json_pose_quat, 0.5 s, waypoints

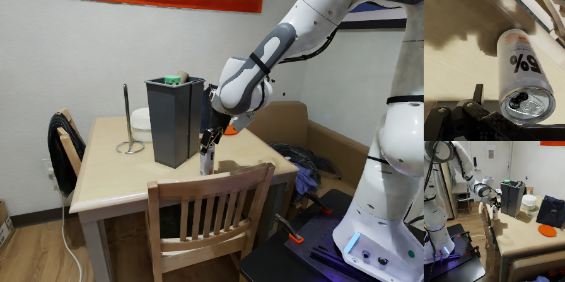R 527 115 133, 25 10 -96, -34 94 0, 88. Camera -55 641 525, 67 -61 -42, -66 -75 5
{"arm": {"position": [0.527, 0.115, 0.133], "rotation": [0.134, -0.172, 0.976, 0.025], "gripper": 0.088}}

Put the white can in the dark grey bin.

{"arm": {"position": [0.535, 0.119, 0.120], "rotation": [0.137, -0.173, 0.975, 0.024]}}
